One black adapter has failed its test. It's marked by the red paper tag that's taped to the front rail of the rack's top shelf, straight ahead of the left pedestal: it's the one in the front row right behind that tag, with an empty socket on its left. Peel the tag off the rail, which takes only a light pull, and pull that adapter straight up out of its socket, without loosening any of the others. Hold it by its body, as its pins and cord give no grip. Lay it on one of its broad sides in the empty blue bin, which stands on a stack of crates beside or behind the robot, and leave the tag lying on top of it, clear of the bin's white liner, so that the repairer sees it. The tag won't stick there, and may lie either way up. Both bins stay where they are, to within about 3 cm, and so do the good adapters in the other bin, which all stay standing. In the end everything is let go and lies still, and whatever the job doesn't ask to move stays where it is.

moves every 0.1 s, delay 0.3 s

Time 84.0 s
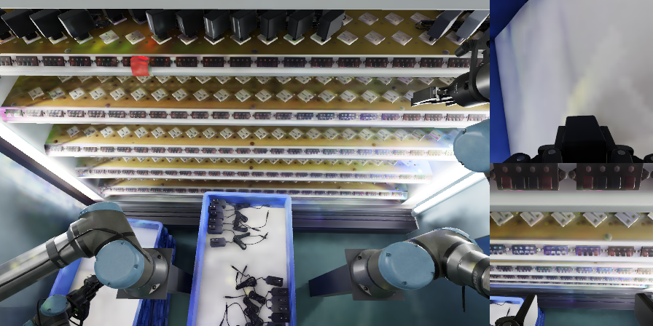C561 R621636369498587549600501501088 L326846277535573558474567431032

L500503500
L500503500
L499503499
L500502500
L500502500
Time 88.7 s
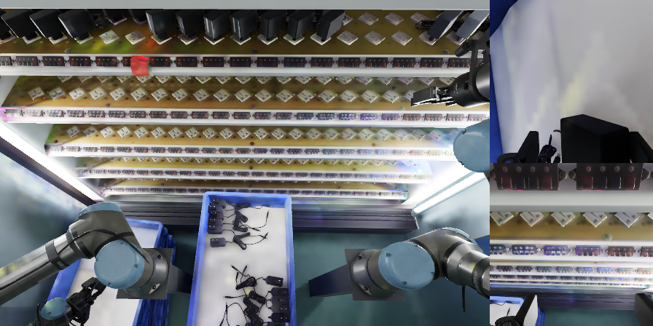C561 R621636369498587549600501501088 L326849273535573559474568431080

L497499496
L496499495
L496499495
L496499495
L497499496
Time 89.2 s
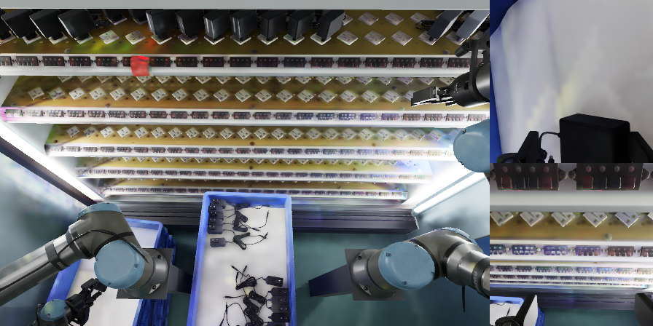C561 R621636369498587549600501501088 L325849273535573559474568431080

L497499496
L497499496
L497499497
L498498498
L498498498
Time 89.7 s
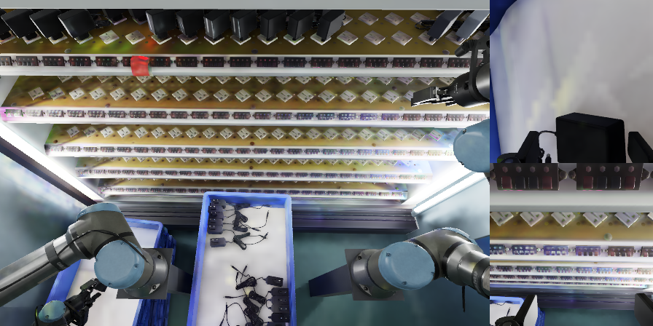C561 R621636369498587549600501501088 L325849271535573559474568431080

L498498498
hold
hold
hold
hold
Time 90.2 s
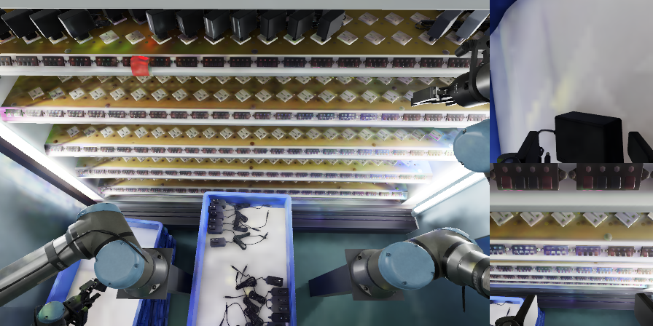C561 R621636369498587549600501501088 L324849271535573558474567431080

hold
L500477500
L500454500
L501440503501507504492
L502445506501513507492
L504450513502519510493
L505451516502519510500
L506454520502520511500
L507455521502520511500
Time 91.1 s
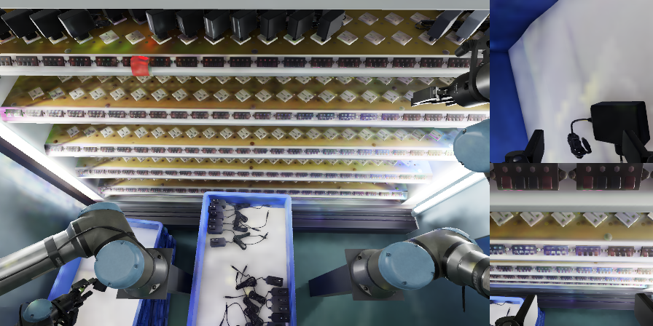C561 R621636369498587549600501501088 L324827272537575555461566436072

L508457524502520511500
L509457526503520510500
L510459528502519510500
L510460529502519510500
L511462530502519511500
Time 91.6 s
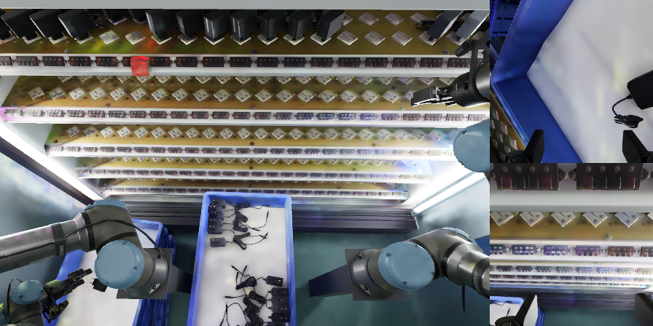C561 R621636369498587549600501501088 L327807282539580545433558454072

L511462530503520511500
L512463531503520511500
L512463531503520511500
L513464531503519511500
L513465530503519511500
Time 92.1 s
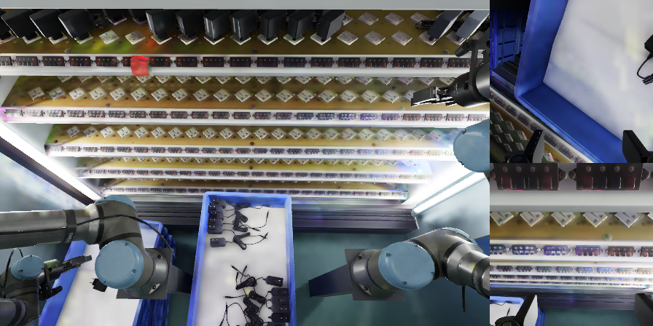C561 R621636369498587549600501501088 L331789295537585536414546480072

L513466530503519511500
L514467530502519511500
L515467529503519511500
L515467529503519512500
L515468528503519512500
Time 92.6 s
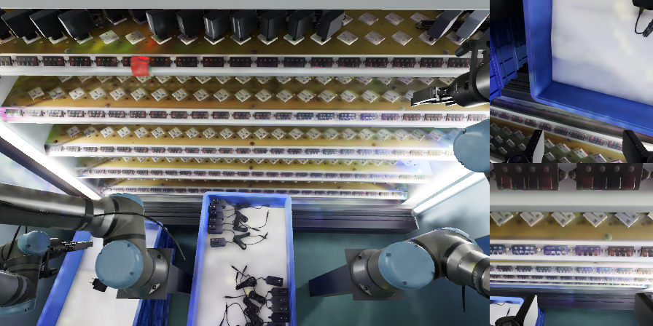C561 R621636369498587549600501501088 L336773309532590529405530509072

L515469529503519512500
L515469528503519512500
L515469527503518512500
L515469526503518512500
L515470526503518512500
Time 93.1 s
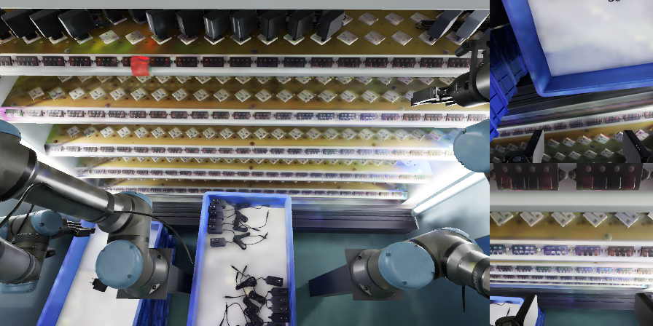C561 R621636369498587549600501501088 L342759321522594525408511538072

L516470526504519513500
L517470525504518513500
L517469524504518513500
L517469524503518512500
L517469523503518513500
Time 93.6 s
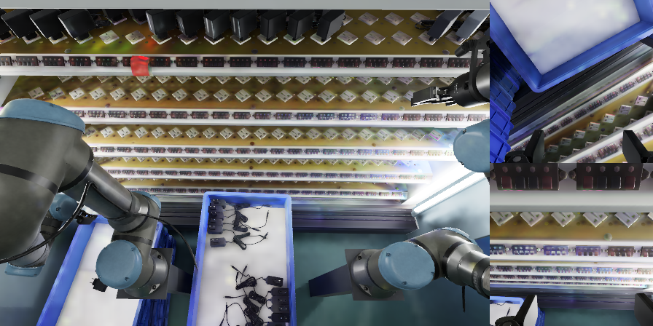C561 R621636369498587549600501501088 L349743334508597525424489564072

L517469523503518513500
L512480514503511508500
L506492507501505503500
L502502500
L501502500
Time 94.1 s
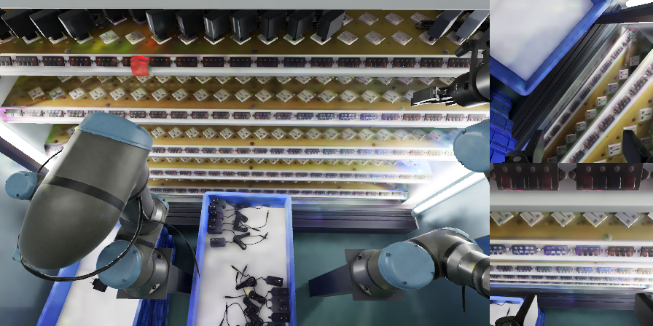C561 R621636369498587549600501501088 L355731343497596528445475579072

hold
hold
L507489508502506504500
L513477515503513509500
L519466521504518513500
L519466520504518514500
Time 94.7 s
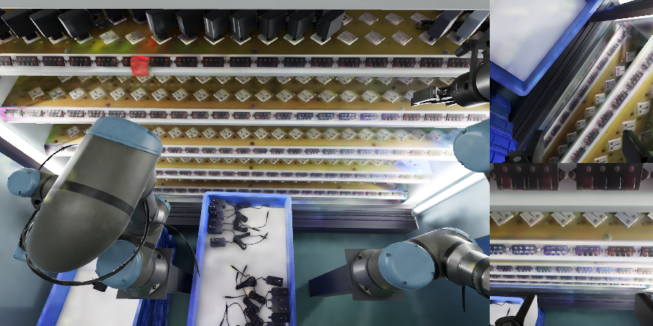C561 R621636369498587549600501501088 L356729344495596529448473581072

L520466519504517514500
L521466519504517514500
L522466518504517513500
L522465518504517513500
L521463517505517514500
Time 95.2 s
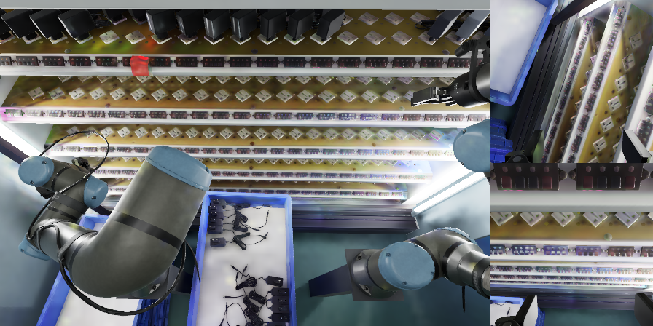C561 R621636369498587549600501501088 L363715353485592536476461589072

L523463517505518514500
L524463515505518514500
L525463514504518513500
L525462513504517514500
L525461513505517514500
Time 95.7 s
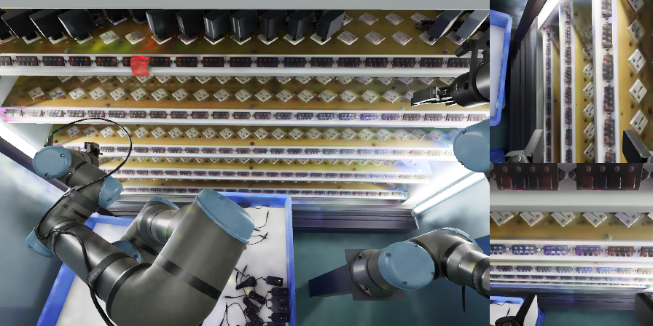C561 R621636369498587549600501501088 L373699360477585547510454588072

L527461512505517514500
L527460512505517514500
L528461511505517514500
L528461510505517514500
L528460509505517514500
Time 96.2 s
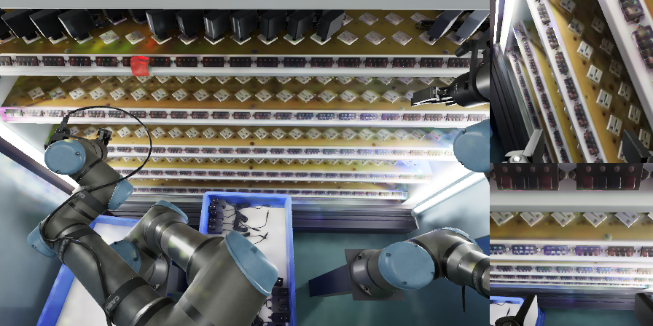C561 R621636369498587549600501501088 L385683366474576559542454578072

L529460509505517514500
L529460509505517514500
L529460509505518513500
L529460509505518513500
L529460508506518513500
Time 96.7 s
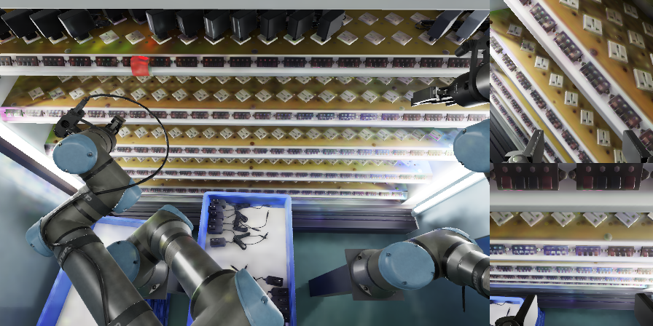C561 R621636369498587549600501501088 L397666371476566571570462560072

L530460509506517514500
L529459510506517514500
L529460512505517514500
L528461512505517513500
L528460514506518513500
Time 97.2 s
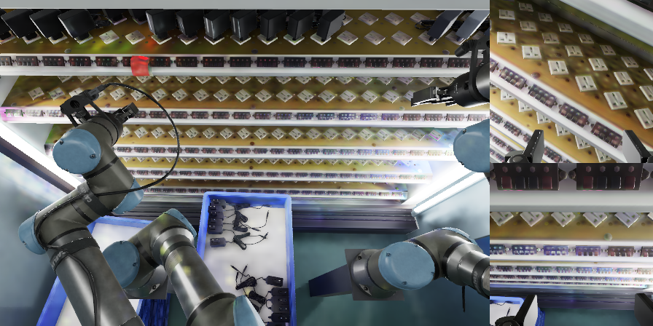C561 R621636369498587549600501501088 L410648375484556581590475535072

L527460516506518513500
L527460519506518513500
L527461521506517512500
L517475514504511507500
L507489506502505503500
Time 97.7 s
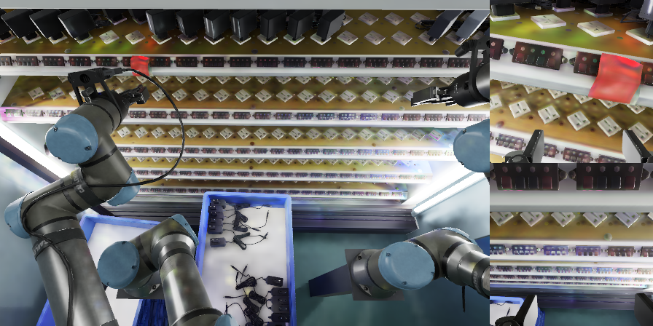C561 R621636369498587549600501501088 L423628383498546589600495505072

hold
hold
hold
hold
L501502504501500500494
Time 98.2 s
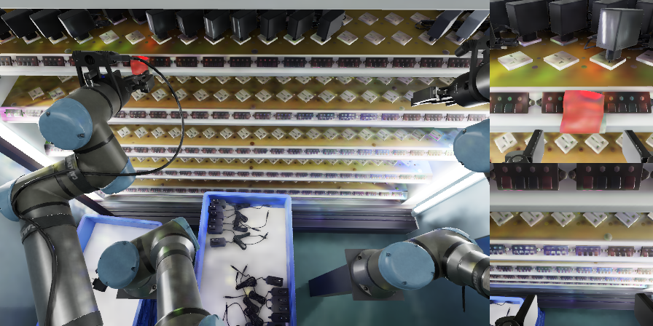C561 R621636369498587549600501501088 L426624386502544590600500498072

L501503507501500500494
L501504509502500500494
L501503508
L501503508
L501502508501500500500
L500501506
L500501505
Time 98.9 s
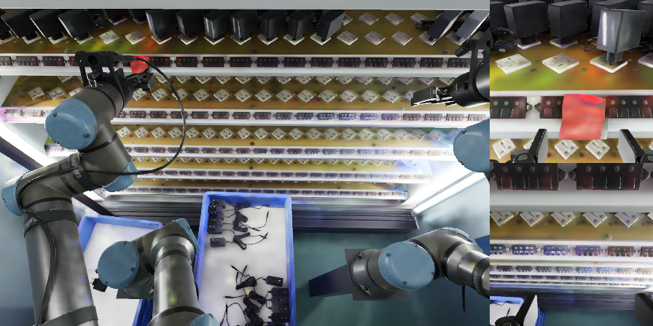C561 R621636369498587549600501501088 L427625389502542591600500498066

L501502504501499499500
L501502505
L501502504
L500502504
L500502504501500500500
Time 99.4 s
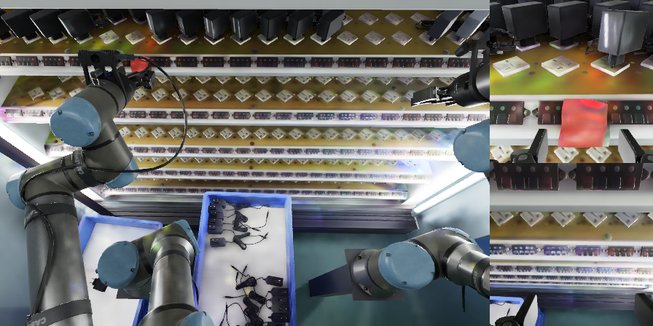C561 R621636369498587549600501501088 L427625391501540592600500499066

L501501504
L501502503
L501501503
L500500503
L500501503501500500500
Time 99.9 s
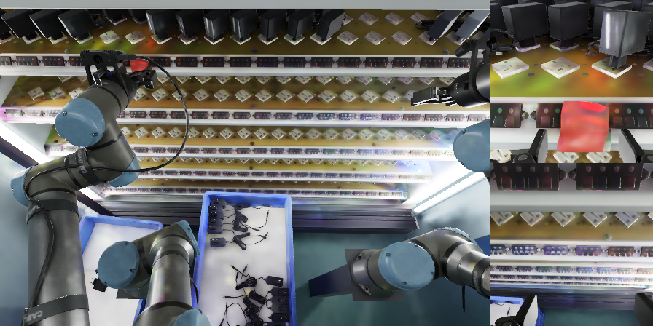C561 R621636369498587549600501501088 L427626393501539592600500499066

L500500503
L501501503
L501501503
L501501503
L500500503501500500500
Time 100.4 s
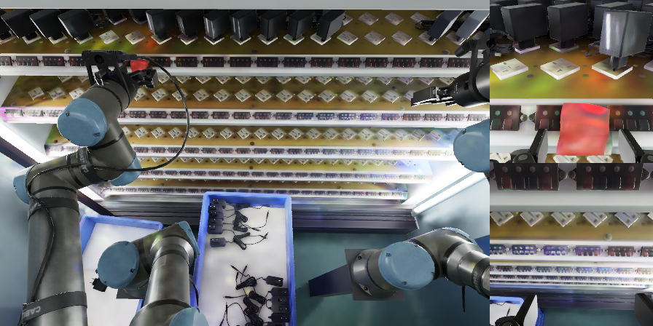C561 R621636369498587549600501501088 L427627394501539592600500499066

L500500503
hold
hold
hold
hold
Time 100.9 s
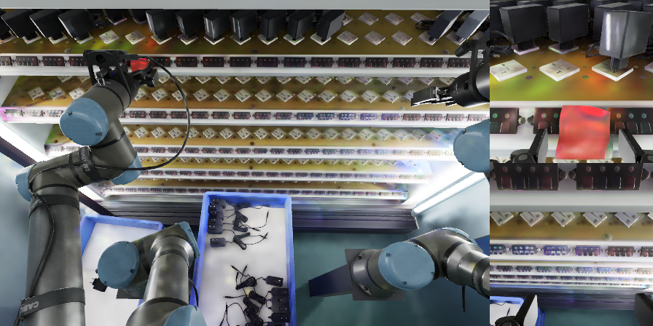C561 R621636369498587549600501501088 L427627395501538593600500499066

L501500500500500500460
L501500500500500500460
L500500500500500500460
L499500500500500500460
L500500500500500500460
L500500500500500500460
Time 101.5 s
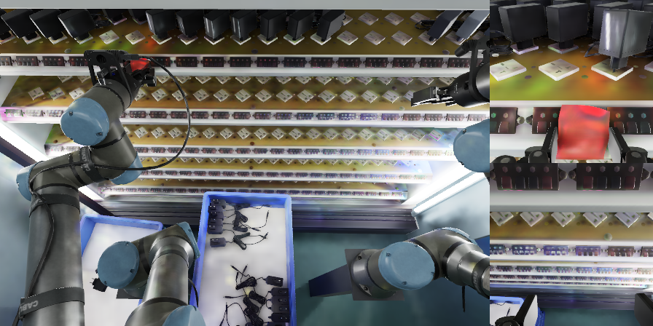C561 R621636369498587549600501501088 L427627395501538593600500499046

L500500500500500500460
hold
hold
hold
hold
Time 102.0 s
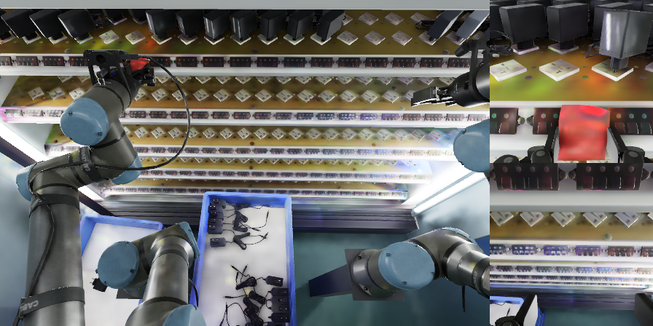C561 R621636369498587549600501501088 L427627395501538593600500499046

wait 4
L500500499
L500500498
L500500496
L500500496
L500500495
L500500495
L500499492
L500497490
